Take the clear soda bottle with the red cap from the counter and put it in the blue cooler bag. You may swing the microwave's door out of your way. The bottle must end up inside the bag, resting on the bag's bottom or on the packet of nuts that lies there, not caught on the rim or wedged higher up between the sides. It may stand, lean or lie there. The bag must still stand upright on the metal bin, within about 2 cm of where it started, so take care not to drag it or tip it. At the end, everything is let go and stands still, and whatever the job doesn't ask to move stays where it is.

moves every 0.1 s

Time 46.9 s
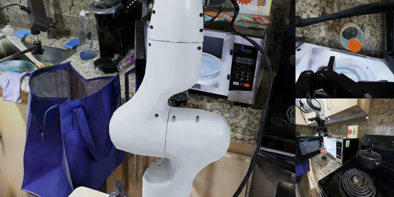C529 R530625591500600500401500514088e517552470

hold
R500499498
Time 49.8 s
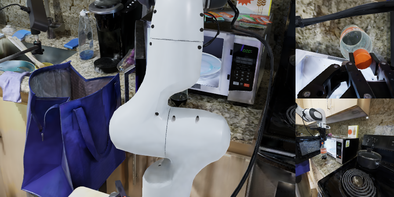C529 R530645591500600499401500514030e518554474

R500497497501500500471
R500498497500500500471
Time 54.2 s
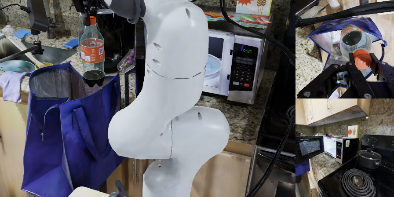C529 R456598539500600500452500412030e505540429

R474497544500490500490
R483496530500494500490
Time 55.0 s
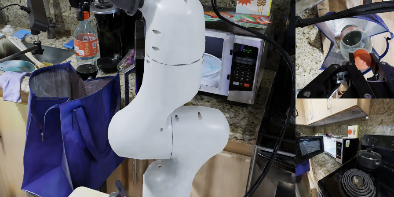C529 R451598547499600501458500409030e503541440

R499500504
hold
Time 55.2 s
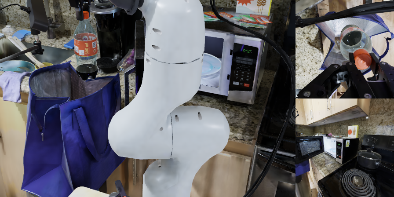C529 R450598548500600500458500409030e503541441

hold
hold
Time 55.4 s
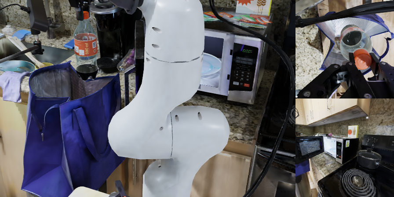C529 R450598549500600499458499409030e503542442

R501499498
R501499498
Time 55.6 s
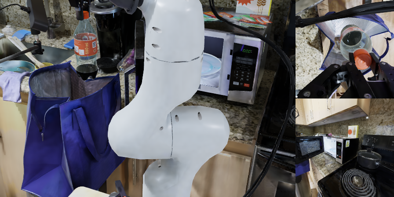C529 R450598549500600499458499409030e503542442

R501500498
R501500498
R501500498
R501500498
R501500498
R502510498
R502519499
R502534499
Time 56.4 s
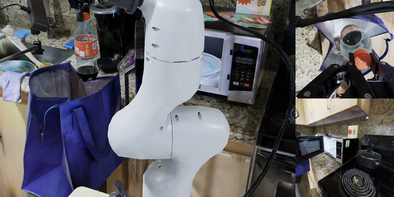C529 R450600548500600498458498409030e503542442

R502545501
R501558502
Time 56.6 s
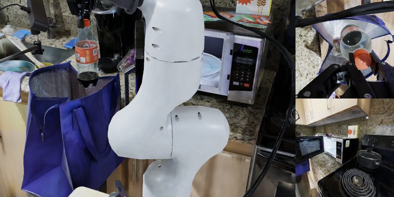C529 R451606548501600498458498409030e503542442

R501567501
R501575500
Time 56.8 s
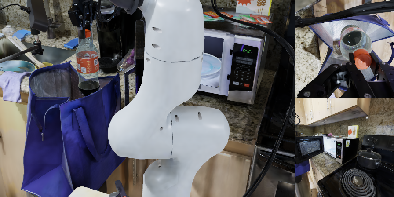C529 R451615548501600497458498409030e503542442

R500579500
R500582500
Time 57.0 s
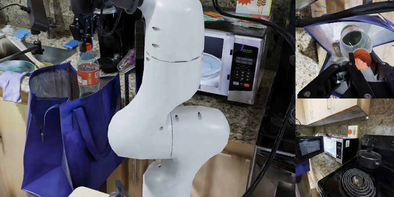C529 R451626548501600498458498409030e503542443

R500583501
R499582502
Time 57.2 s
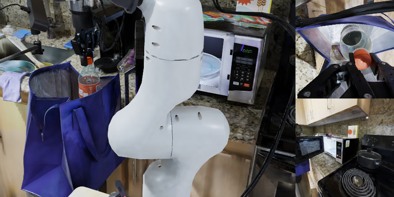C529 R451638548501600498459498409030e503542445

R499580503
R498574503
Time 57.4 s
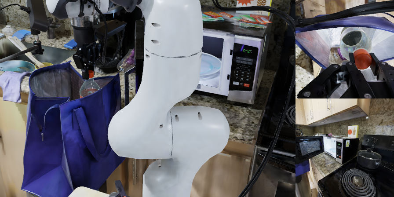C529 R452650548501600498460498408030e502543448

R497568503
R496564503
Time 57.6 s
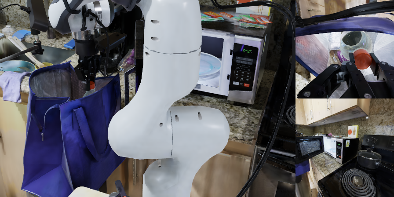C529 R452657548501600498460498408030e502544451

R496562502502502501490
R496562502502502501490
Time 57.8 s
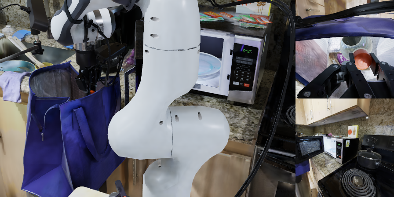C529 R452666548501600498461498408030e502545456

R496562502502503501490
R496557502502503501490
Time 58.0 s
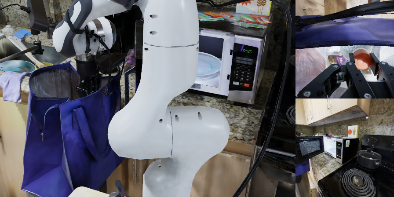C529 R452676548501600498461499408030e501548462

R496553502502503501490
R497543503502503501490
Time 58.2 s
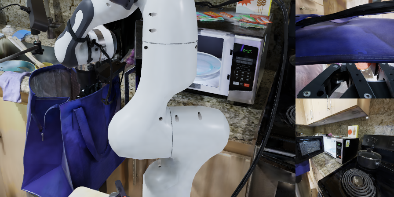C529 R451684547501600498462499408030e501550466

R497535503502504501490
R498528503502504501490
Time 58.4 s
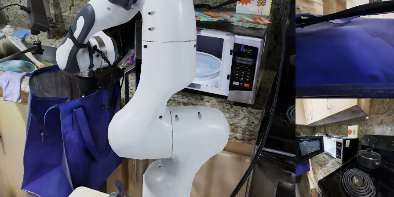C529 R451689547501600498462498408030e501551469

R498523503502504501490
R498516503502503501490
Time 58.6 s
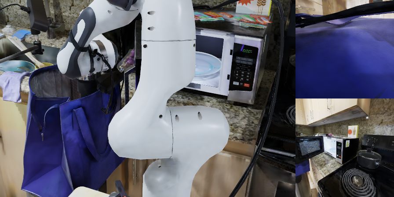C529 R451692547501600498461498408030e500553471

R498510503502503501490
R498506503502503501490
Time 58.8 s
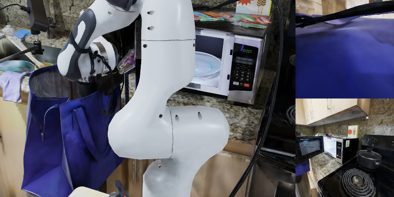C529 R451693547501600498462498408030e500553472

R499504504503503500490
R499503504503503500490
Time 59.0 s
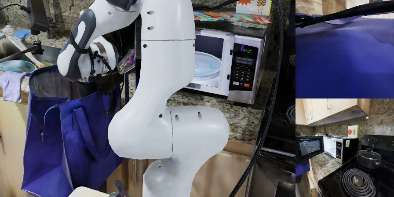C529 R451693548501600498461498408030e500553472

R499503503502504501490
R499503501501503501490
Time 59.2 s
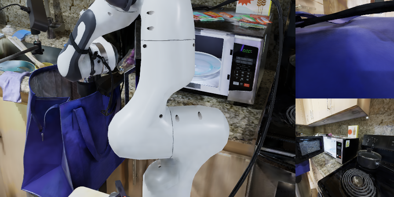C529 R451693548501600499461499408030e500553472

R499503500
R500503499
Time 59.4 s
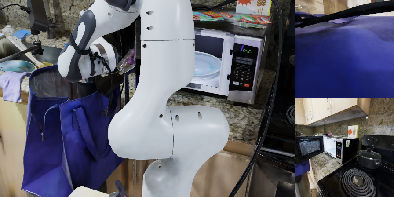C529 R451693549500600500459500409030e500553472

R500502499
hold
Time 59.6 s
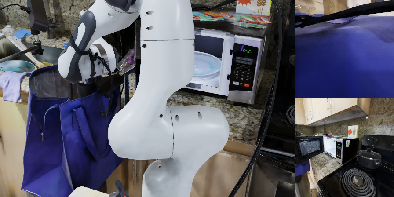C529 R451694549500600500459500409030e500554472

hold
hold
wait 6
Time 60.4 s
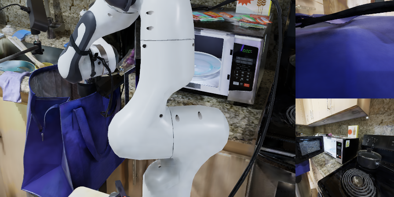C529 R451694548500600500459500409030e500554473

R500499499500500500515
R500499499500500500515
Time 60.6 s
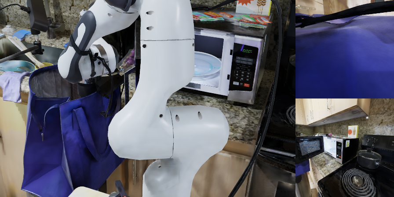C529 R451694548500600500459500409033e500554473

R500499499500500500515
R500499499500500500508
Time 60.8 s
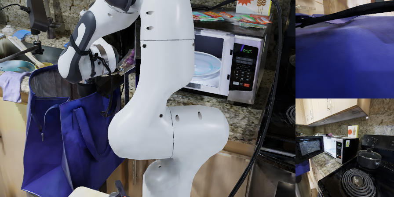C529 R451694548500600500459500409045e500554473

hold
hold
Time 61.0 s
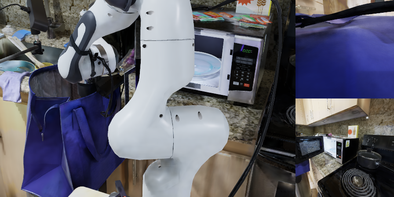C529 R451694548500600500459500409045e500554473

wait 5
R500491499
R500483499
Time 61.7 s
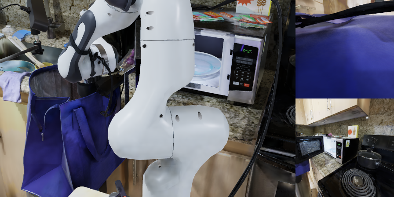C529 R451693549500600500458500409044e500553472

R500467499
R501453497
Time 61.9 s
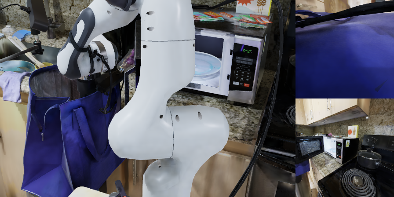C529 R450689549499600501457500409044e500552469

R503438495
R504427495
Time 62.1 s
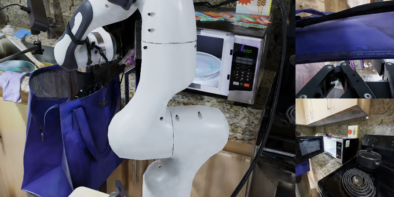C529 R449681549499600501457500410044e500549464

R505420496
R505418498
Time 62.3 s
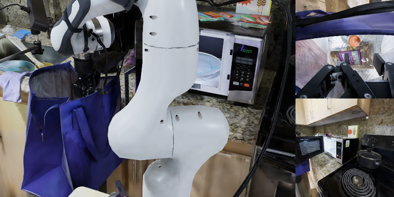C529 R449669549499600501457501410044e501546457

R505418499498498499516
R505420499498498499516
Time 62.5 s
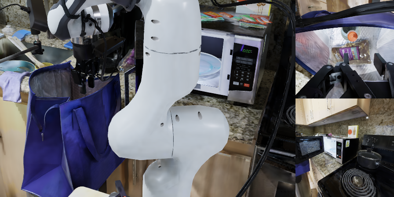C529 R450657548499600502457501410051e502543450

R505427500498498499532
R505434501498498499522
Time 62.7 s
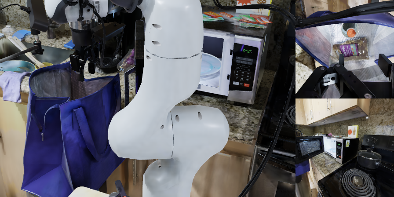C529 R450645548499600502458502409063e503542445

R504448501497498499527
R504459502497499499522
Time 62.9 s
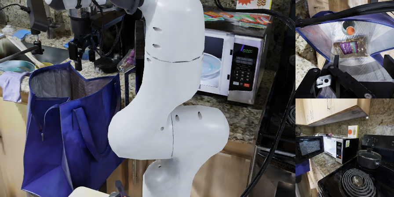C529 R450639548499600503458502409075e503542442

R504476503497499499513
R505488504497499499500
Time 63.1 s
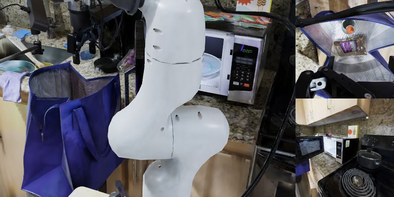C529 R449633547499600503458502409088e503541441

R505497504497499499500
R505500503496499499500
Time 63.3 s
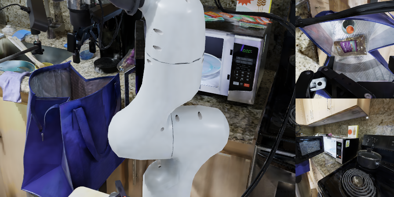C529 R450633547499600503458502409088e503541440

R505500503497499499500
R504500504497498499500
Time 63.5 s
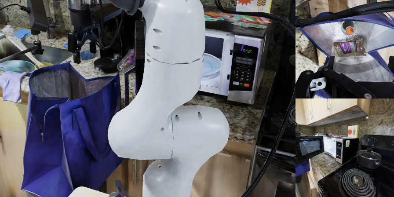C529 R450633547500600502458502409088e503541441

R503500505497499500500
R500500505
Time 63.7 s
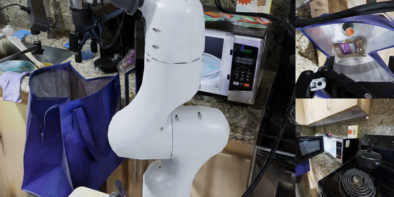C529 R451632548500600501458501409088e503541441

R499501504
R498502503
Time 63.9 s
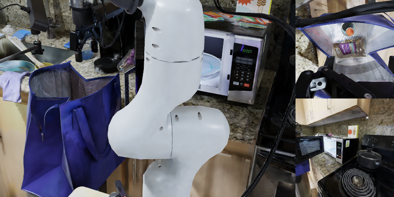C529 R451632548500600500458500409088e503542443

R498501501
hold
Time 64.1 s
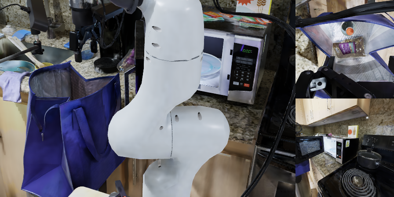C529 R451633549500600499459499409088e503542443

hold
R501499498
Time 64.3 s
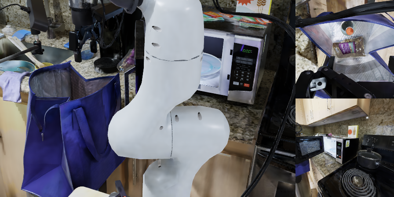C529 R450633549500600499459499409088e503542443

R501499498
R501499498
R501499498
R501499498
R501499498
R501499498
R501499498
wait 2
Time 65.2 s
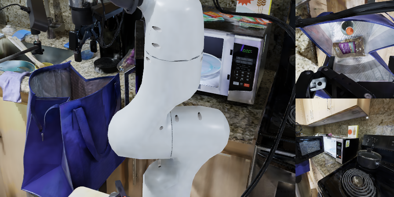C529 R450632549500600499459499409088e503542443

hold
R501502499
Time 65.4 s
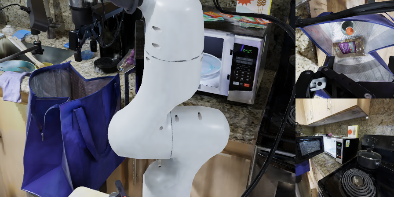C529 R451632549500600499459499409088e503542443

R501502499
R501502499
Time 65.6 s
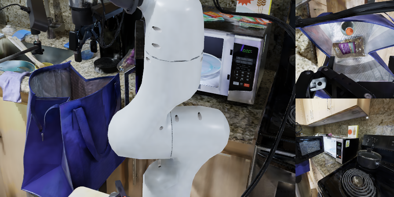C529 R451632548500600499459499409088e503542443

hold
hold
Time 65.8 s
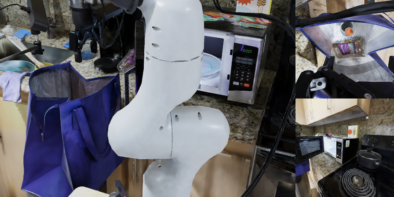C529 R451633548500600499459499409088e503542443

hold
hold
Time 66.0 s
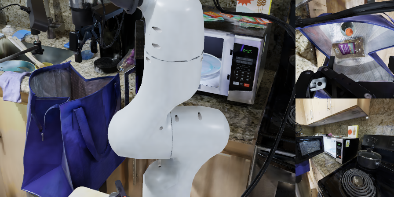C529 R451633548500600499459499409088e503542443

done
